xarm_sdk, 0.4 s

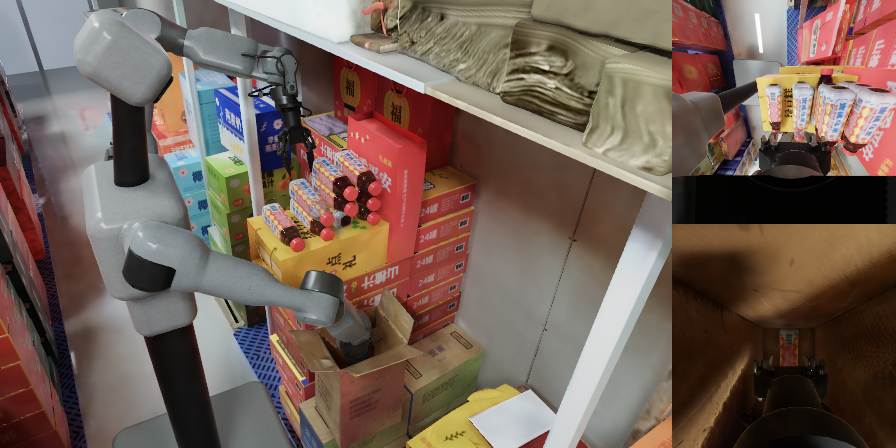R 513 -163 111, 15 4 -99, 3 -100 -3, 75. L 431 101 786, -2 -36 -93, 99 9 -5, 66. Camera -7 -1054 1428, 36 75 -55, 90 -43 0
right.set_servo_cartesian([512.6, -162.8, 110.7, -178.1, -8.5, 1.4])
right.set_gripper_position(709)
left.set_servo_cartesian([431.0, 100.5, 786.4, -176.8, 20.8, 96.4])
left.set_gripper_position(624)

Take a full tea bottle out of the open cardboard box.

right.set_servo_cartesian([510.3, -164.1, 87.7, -178.3, -7.9, 0.9])
right.set_gripper_position(699)
left.set_servo_cartesian([431.0, 100.5, 786.3, -176.8, 20.9, 96.5])
left.set_gripper_position(627)
